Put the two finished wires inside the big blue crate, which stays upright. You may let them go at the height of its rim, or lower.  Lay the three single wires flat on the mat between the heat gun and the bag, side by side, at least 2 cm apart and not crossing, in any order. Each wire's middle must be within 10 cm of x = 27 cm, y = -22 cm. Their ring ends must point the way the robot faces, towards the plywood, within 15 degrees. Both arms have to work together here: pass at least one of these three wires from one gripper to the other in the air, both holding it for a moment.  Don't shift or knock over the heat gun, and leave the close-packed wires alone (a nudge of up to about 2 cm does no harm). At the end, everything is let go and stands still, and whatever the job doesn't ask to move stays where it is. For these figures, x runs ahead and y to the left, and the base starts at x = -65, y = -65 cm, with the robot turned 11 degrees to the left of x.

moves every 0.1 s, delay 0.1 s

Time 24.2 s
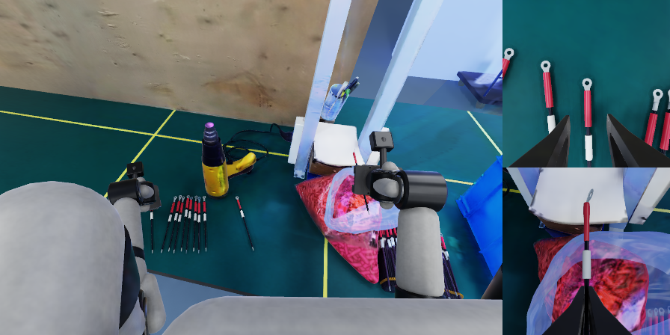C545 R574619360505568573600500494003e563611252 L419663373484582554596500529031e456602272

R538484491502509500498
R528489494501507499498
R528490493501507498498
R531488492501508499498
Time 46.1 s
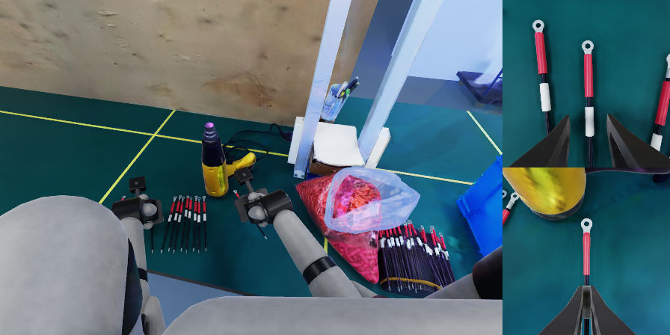C545 R497663370468576557587500549007e548604270 L421671365484583554596500529031e458606265

L500500502
L499501501
L500501502
L500501502
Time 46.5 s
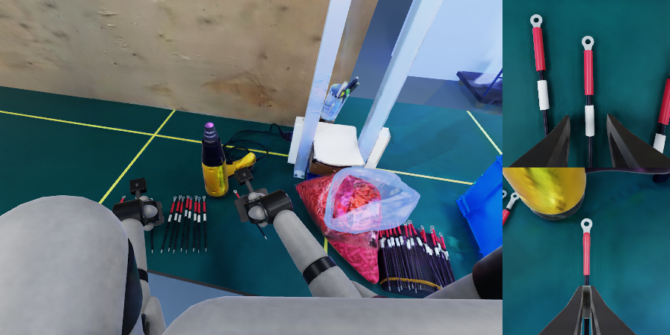C545 R497663370468576557587500549007e548604270 L422672365484582554596500529031e458606265

L500502501
L500500500
hold
hold
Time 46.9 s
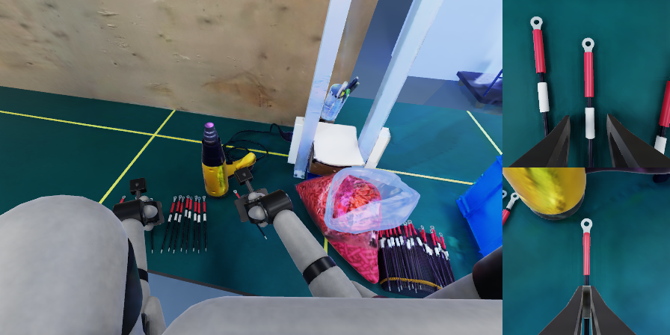C545 R497663370468576557587500549007e548604270 L421672365484582555596500529031e458605265

L500498502
L500498502500500500468
L500499501500500500468
L500500500500500500482
L500500500500500500494
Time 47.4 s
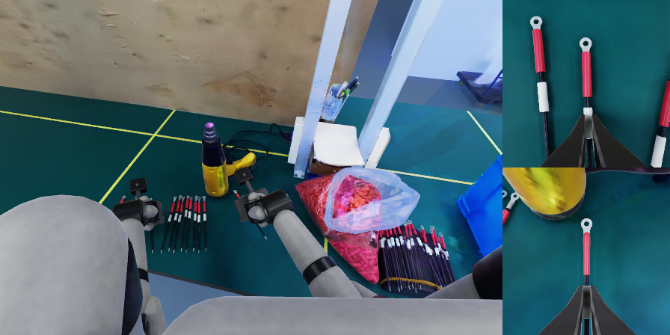C545 R497663370468576557587500549007e548604270 L422672365484582555596500529006e458605265

L499500500500500500495
L499500500500500500495
L499494500
L499488500
L502477499
L503469499
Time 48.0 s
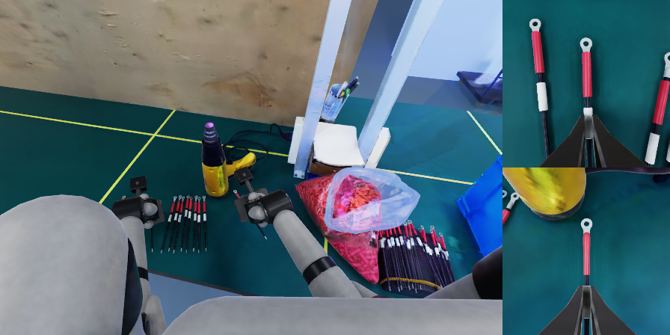C545 R497663370468576557587500549007e548604270 L423667365485583554596499528006e458606265

L502480497
L499494497
L498502496
L497501497
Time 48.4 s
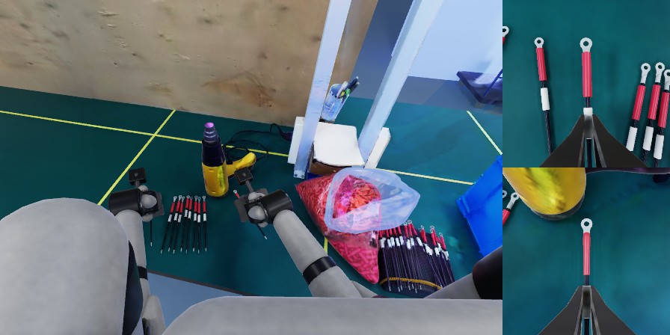C545 R497663370468576557587500549007e548604270 L424662365485582555596499528006e458606263

L497500498
L497500498
L498500499
hold
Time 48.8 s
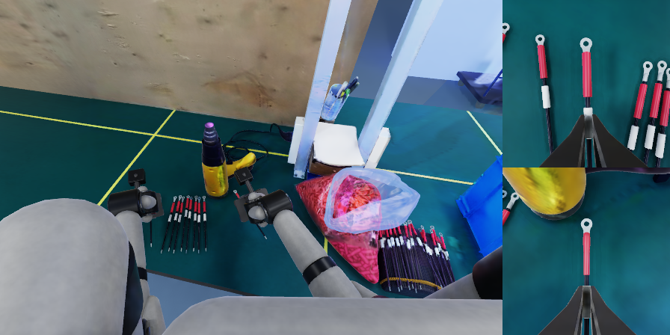C545 R497663370468576557587500549007e548605270 L423663365484582555596499529006e458606262

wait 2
R512491499501503500494 L513498496500505500494
R525483498501505500494 L528497492500509500494
R530481499502506500494 L535499490500511500494
R533484499502507500494 L536501490500511499494
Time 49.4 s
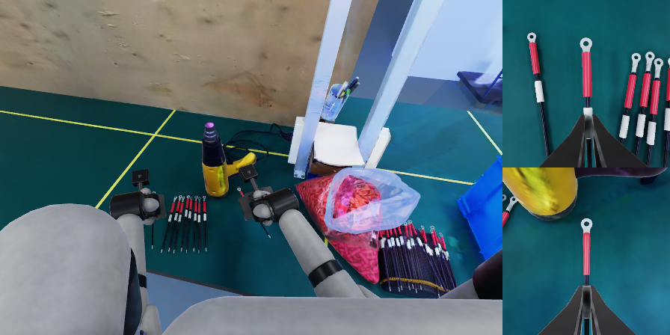C545 R502657369469575559589501546007e551606267 L430661363488582556598500521006e458607258

R537485498501508500494 L535500489499511500494
R539482499502508499494 L538498490500512500494
R526487500502506499494 L525499493500509499494
R526488499501506499494 L523500492499508500494
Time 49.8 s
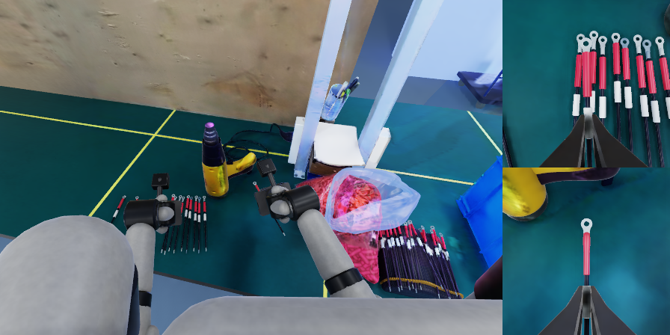C545 R514650369474573563592500539007e555608262 L443661359496582558600500507006e457609252

R531486498501507500494 L529498491499510500494
R539480500502509500494 L539497491500513500494
R527487500502506499494 L524500492500508500494
R525488499501506499494 L522500493500508501494
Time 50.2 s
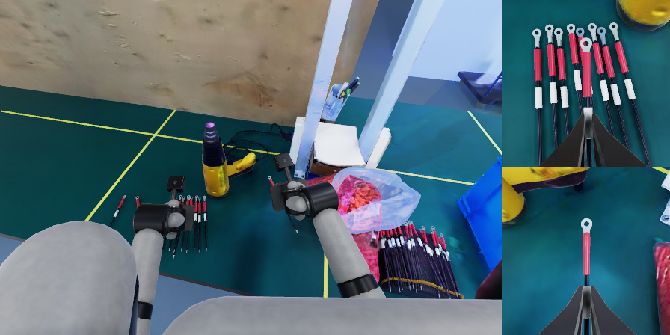C545 R524644368478572566595501532007e557609259 L454660356504582557600499494006e455608248

R530485498501507500494 L530498494500511501494
R538479500503508500494 L538497494500513500494
R526486500502506499494 L523499496500508500494
R525489498501505499494 L522499499500506501494
